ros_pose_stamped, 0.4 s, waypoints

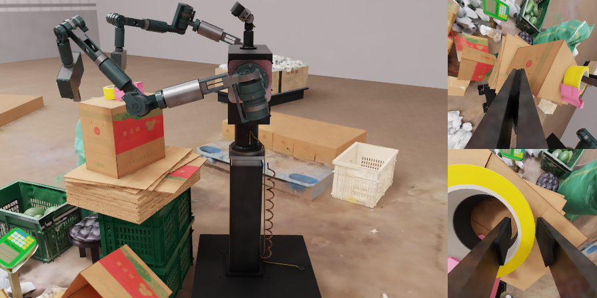R 615 -141 1093, 12 1 -99, 9 -100 0, 29. L 681 181 1115, 11 -51 -85, 0 -86 51, 0. Base. Camera 114 1641 1452, 2 -94 -34, -100 -2 0
right_pose: {position: {x: 0.6148, y: -0.1412, z: 1.0928}, orientation: {x: -0.997, y: -0.047, z: -0.058, w: 0.002}}
right_gripper: {position: 0.0295}
left_pose: {position: {x: 0.6811, y: 0.1809, z: 1.1150}, orientation: {x: 0.962, y: 0.015, z: 0.053, w: 0.267}}
left_gripper: {position: 0.0000}
base: {forward: 0.0000, left: 0.0000, turn_left: 0.000}

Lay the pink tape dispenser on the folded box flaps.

right_pose: {position: {x: 0.6149, y: -0.1432, z: 1.1048}, orientation: {x: -0.997, y: -0.046, z: -0.056, w: 0.000}}
right_gripper: {position: 0.0460}
left_pose: {position: {x: 0.6815, y: 0.1800, z: 1.1153}, orientation: {x: 0.962, y: 0.010, z: 0.050, w: 0.268}}
